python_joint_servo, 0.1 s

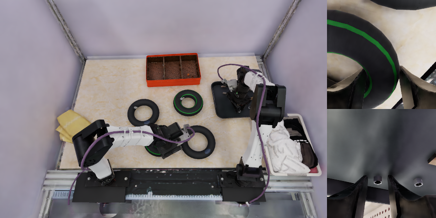R joints -5 123 89 -57 0 -32, 366 -358 17, -3 0 -100, 45 -89 -1, 31. L joints -65 95 51 -30 -1 0, 133 39 26, 13 -26 -96, -90 -43 0, 48. Camera -160 10 979, 48 4 -88, 1 -100 -4
right.servo_j([-0.086, 2.141, 1.557, -0.988, 0.006, -0.565])
right.gripper.move(0.031)
left.servo_j([-1.130, 1.654, 0.898, -0.523, -0.017, 0.008])
left.gripper.move(0.048)

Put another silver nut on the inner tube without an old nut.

left.servo_j([-1.118, 1.665, 0.910, -0.494, -0.009, 0.012])
left.gripper.move(0.004)
